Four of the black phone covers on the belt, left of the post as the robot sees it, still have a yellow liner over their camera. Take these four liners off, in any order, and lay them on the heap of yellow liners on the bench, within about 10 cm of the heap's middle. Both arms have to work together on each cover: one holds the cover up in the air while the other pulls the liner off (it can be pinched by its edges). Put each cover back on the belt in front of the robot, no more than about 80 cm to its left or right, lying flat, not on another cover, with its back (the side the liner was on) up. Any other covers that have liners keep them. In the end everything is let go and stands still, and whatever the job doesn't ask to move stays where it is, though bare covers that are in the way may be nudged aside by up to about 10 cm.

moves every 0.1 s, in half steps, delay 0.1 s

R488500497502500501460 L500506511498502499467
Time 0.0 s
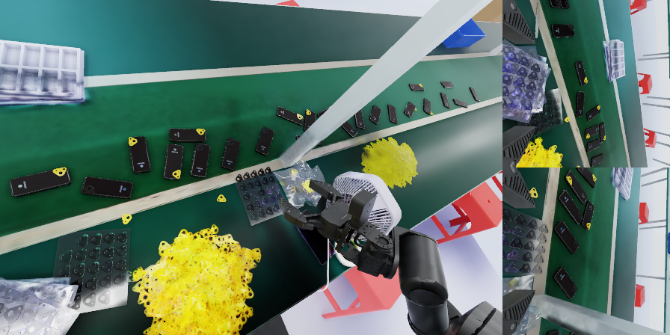C559 R576646312455555570584499555108e662628213 L438620217500558581600497502108e491621122

R477500492504498502460 L497510521497504501466
R468502488503496503460 L497514527497506501470
R469502486503496503460 L497514527498506499482
R469504486503498503470e509496513 L497514527498504499495
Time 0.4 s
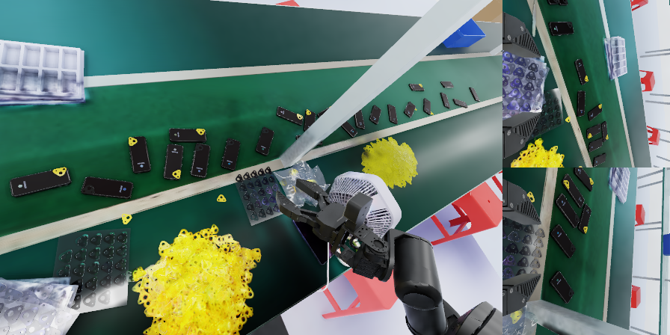C559 R572645311453552571583499555067e662628213 L438621220502560580600497499077e488621123

R471506487502498501480e510496518 L497514527497504501500
R471508487502496501490 L499514526496506500500
R476502494 L498510519
R475502491502498501500 L498512519
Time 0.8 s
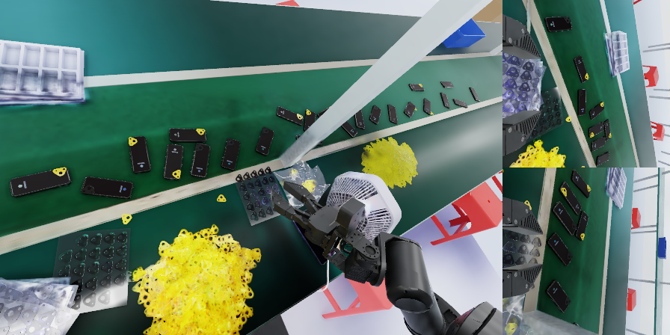C559 R566646309451550572582499557043e663628215 L438624225505561579600498496075e483620124

R473500492504498502500 L496514523498504499500
R470502489e503500517 L497514527496506498500
R470504489503498503500e505498518 L495514526497506501500
R467502490 L497514527497504501500
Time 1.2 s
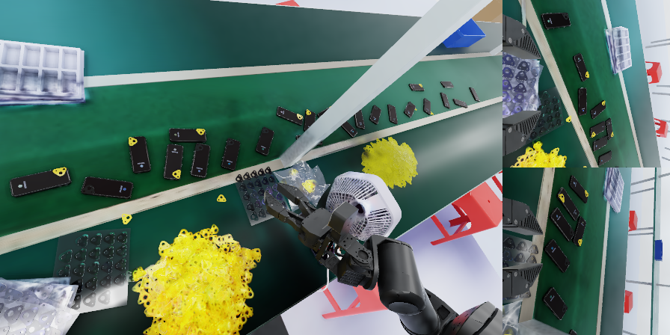C559 R561645307450548572582499557043e662629217 L437626230507563578600498493075e479619126

R470504489504498502500 L498514528496504500500
R469500490505498502500 L498514528496506498500
R476504489 L498512519
R478504490501498503500 L496512518498504499500
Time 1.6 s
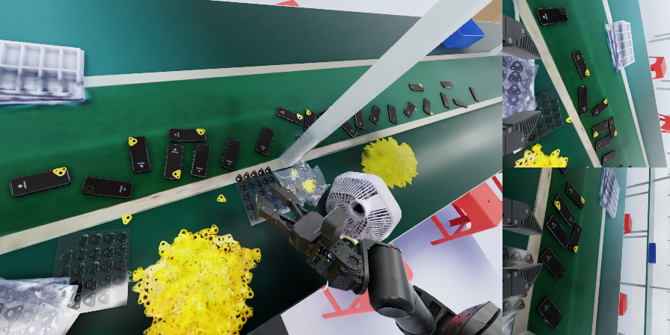C559 R556646305449545573581499558043e661629219 L436629235509564576599497490075e474618129

R475500493503498503500e499502517 L496512523
R469502490e495504520 L497512527497504501500
R469502490504496502500 L497514527497506501500
R470502489503496503500 L497514527497506501500
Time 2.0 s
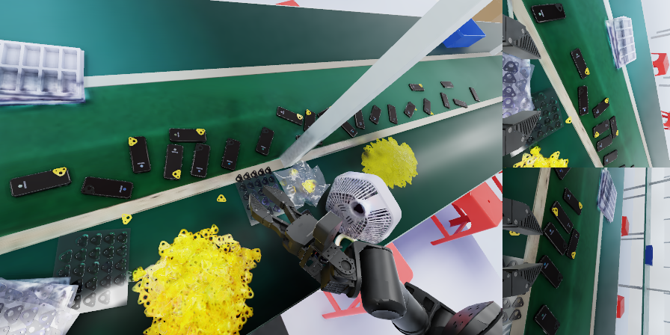C559 R551646304447543573581499559043e660630221 L436631239511566575599498487075e471618131

R470504489503496503500 L497516527497504501500
R468502488 L497514527497504501500
R475502491502498501500 L498510519
R476500494504498502500 L498510519497504501500
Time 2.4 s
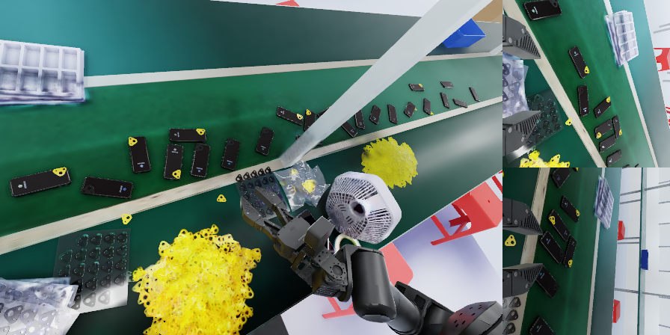C559 R545646301445540573580499561043e658632223 L435634244513567573599498484075e467616134

R475502493504498502500 L498512523497506501500
R470502489503498503500 L497514527497506501500
R470500489503498503500 L497514527496504500500
R470502489503498503500 L497514527496504500500
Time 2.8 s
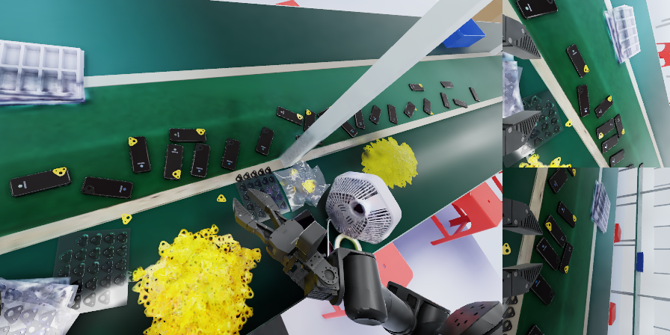C559 R540646300443538573579499561043e655634223 L435636249515569571598499481075e463615137

R469502490503498503500 L497514527497506501500
R469502490504498502500 L497514527
R476500494 L498510519498504499500
R477500492503498503500 L500510520
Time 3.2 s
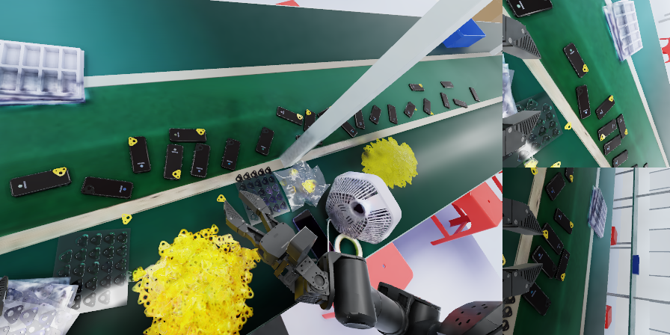C559 R535646298442535573578499562043e652635224 L434639254516570570598499478075e459613141

R475500493 L498512523497504501500
R470504489503498503500 L497514525496506500500
R469500490 L497514527496506500500
R470504489504498502500 L497514527
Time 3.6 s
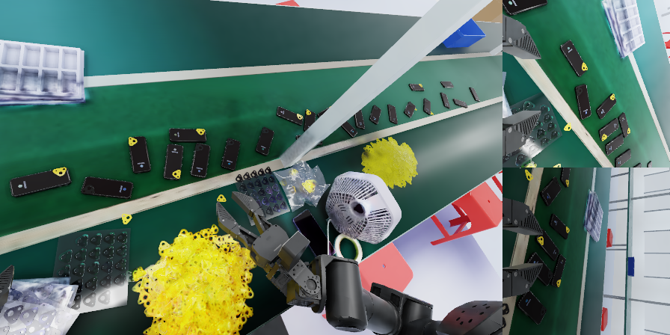C559 R530646297440532574578500563043e648637224 L433641258519572567597499475075e455611144

R469500490505498502500 L497514527497504501500
R470502489 L497514527497506501500
R477502492501498503500 L498510519
R477500492503498503500 L498512519497504501500
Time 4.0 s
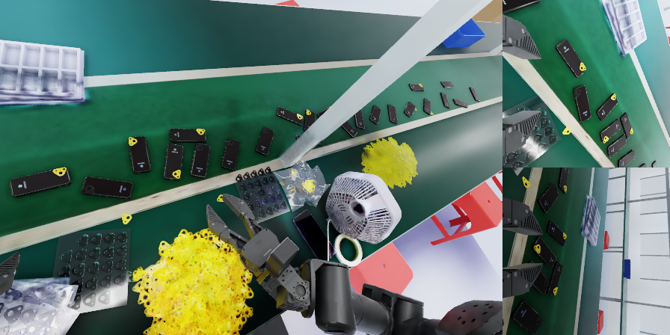C559 R524646295439529574577499564043e645638225 L433644263520573566596499472075e451609148

R473502492 L498512523
R468502488503496503500 L497514527497504501500
R469500490 L497514527497506501500
R470502489504498502500 L495512526497506501500
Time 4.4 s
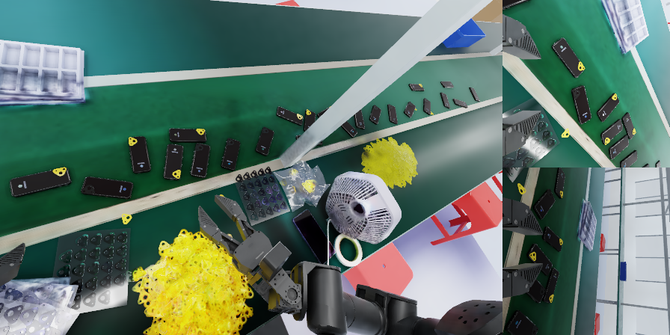C559 R519646293438526573576500565043e642640225 L432646268521574564595499469075e449608152

R470500489504498502500 L497514527497504501500
R470502489503498503500 L497514527497504501500
R476500494 L498510519
R477502492504498502500e488502517 L496510518497504501500
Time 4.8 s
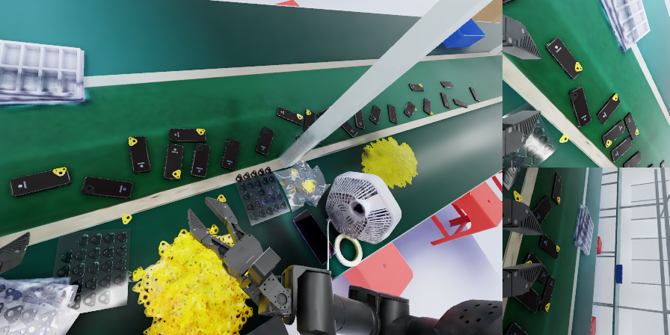C559 R514646291436524573575500566043e638641225 L432649273523575562594499466075e446606158

R473500492505498502500e486502520 L496512523497506501500
R469502490 L495512526497506501500
R469500490503498503500 L497514527497504501500
R470498489503498503500 L497514527497504501500
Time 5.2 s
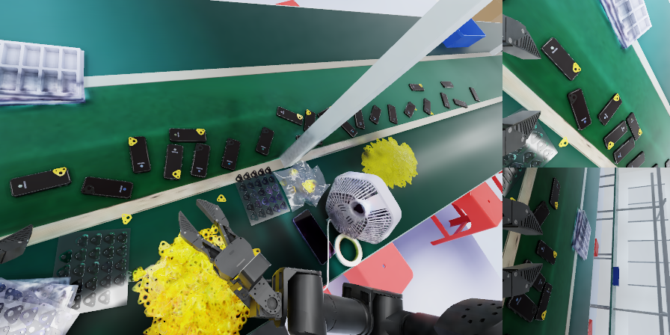C559 R508646290435521573575499566043e634642228 L431651277524577560593500463075e445606163

R470504489504496502500 L498514528497504501500
R470500489505496504500e481502518 L497512527497504501500
R477500492e486502520 L500508520
R477502492 L497508521497504501500
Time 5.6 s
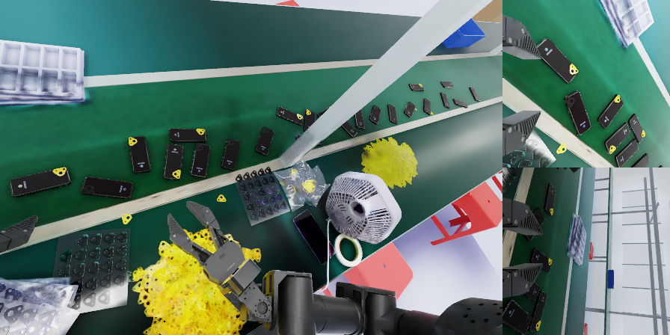C559 R503646288433517573574499568043e631642229 L430654282525578558592500461075e444606170

R473502492504498502500 L498512523497506501500
R469500490 L498514528497506501500
R470502489503498503500 L497514527
R470498489503498503500e479500523 L498512528497504501500
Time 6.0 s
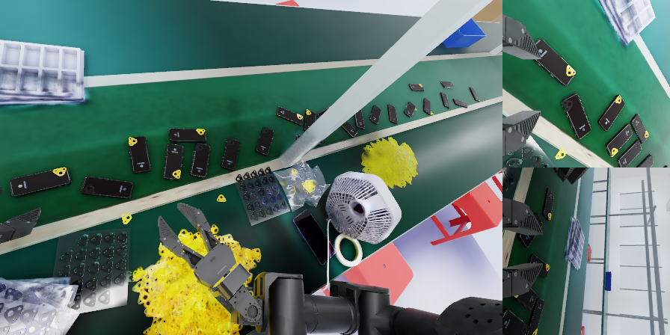C559 R498646286433515572573499568043e627643230 L430656287526579555590500457075e445607176

R470502489504498502500e479500528 L498514528497506501500
R467498490505496502500 L498512528497506501500
R475502491 L498510519
R477502492503498503500 L498508519497502501500
